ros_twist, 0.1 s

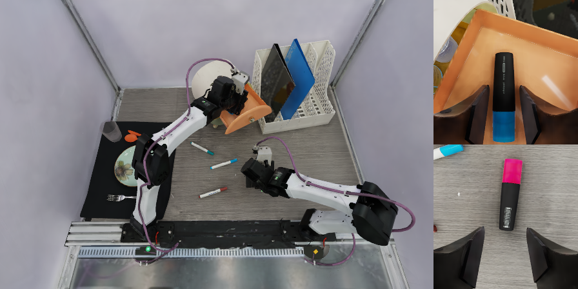R 196 -123 64, 63 7 -78, 6 -100 -3, 54. L 473 -58 200, 67 -55 -50, -63 -78 1, 38. Camera -160 8 963, 50 3 -87, 0 -100 -3

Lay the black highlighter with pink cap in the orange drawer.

right_twist: {linear: {x: 0.002, y: -0.005, z: -0.003}, angular: {x: -0.04, y: 0.00, z: 0.00}}
right_gripper: {position: 0.056}
left_twist: {linear: {x: -0.050, y: 0.044, z: 0.113}, angular: {x: 0.16, y: 0.14, z: -0.16}}
left_gripper: {position: 0.039}
